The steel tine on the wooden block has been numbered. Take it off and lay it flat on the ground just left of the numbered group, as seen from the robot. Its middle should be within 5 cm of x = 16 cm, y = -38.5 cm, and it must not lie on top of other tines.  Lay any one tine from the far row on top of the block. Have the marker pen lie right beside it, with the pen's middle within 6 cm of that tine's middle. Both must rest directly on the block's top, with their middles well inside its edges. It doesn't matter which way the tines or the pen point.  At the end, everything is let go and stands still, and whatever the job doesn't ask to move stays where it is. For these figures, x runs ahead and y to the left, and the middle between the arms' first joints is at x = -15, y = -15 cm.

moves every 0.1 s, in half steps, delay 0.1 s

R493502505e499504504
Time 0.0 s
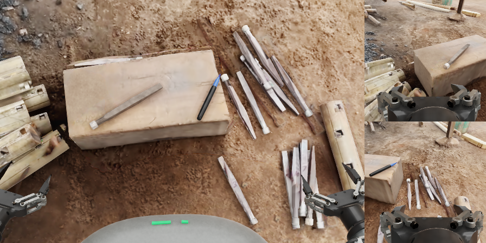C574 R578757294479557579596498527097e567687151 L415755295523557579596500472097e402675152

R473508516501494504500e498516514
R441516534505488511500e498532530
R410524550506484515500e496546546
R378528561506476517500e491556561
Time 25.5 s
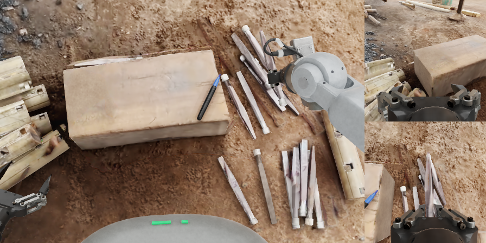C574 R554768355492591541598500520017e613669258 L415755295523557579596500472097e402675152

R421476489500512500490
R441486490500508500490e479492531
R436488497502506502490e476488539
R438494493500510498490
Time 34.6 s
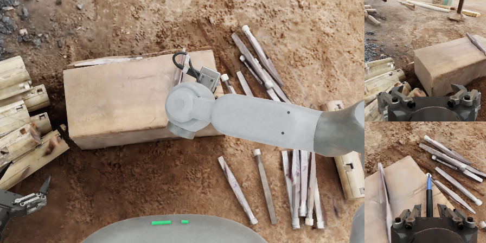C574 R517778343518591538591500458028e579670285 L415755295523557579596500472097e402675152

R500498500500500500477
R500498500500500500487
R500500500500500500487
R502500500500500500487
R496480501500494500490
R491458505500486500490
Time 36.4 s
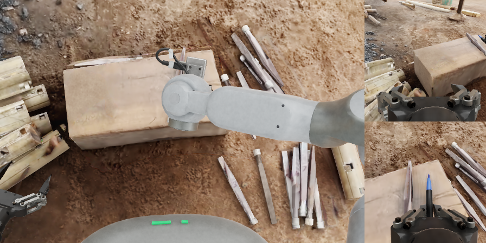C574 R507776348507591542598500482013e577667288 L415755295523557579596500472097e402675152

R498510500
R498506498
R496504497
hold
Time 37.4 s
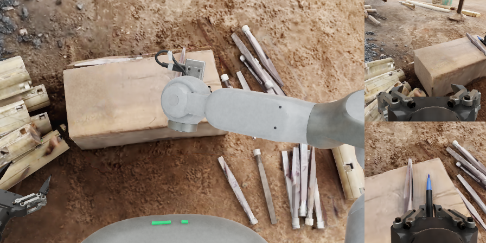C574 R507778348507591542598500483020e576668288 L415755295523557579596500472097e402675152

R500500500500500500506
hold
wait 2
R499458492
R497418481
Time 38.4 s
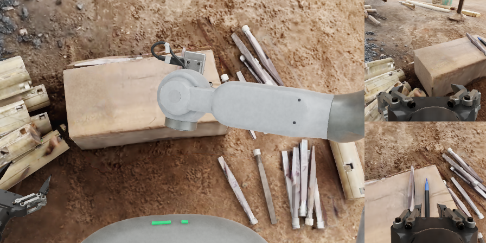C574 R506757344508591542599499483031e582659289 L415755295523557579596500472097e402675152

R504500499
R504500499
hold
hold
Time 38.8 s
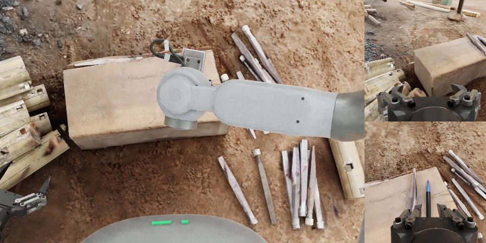C574 R506756344507591542599500483031e583658290 L415755295523557579596500472097e402675152

hold
hold
hold
hold
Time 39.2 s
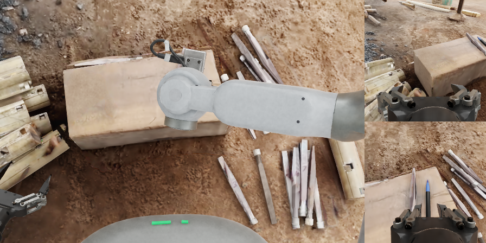C574 R506756344507591542599500483031e583658290 L415755295523557579596500472097e402675152

hold
hold
hold
hold
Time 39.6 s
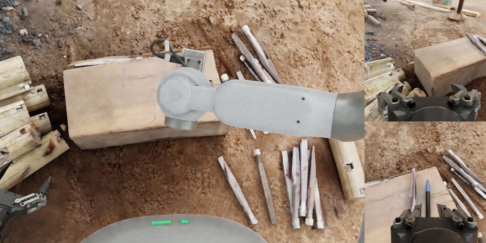C574 R506756344507591542599500483031e583658290 L415755295523557579596500472097e402675152

hold
hold
hold
hold
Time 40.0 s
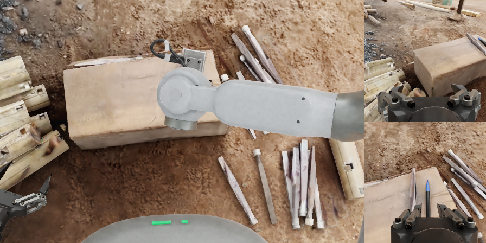C574 R506756344507591542599500483031e583658290 L415755295523557579596500472097e402675152

done
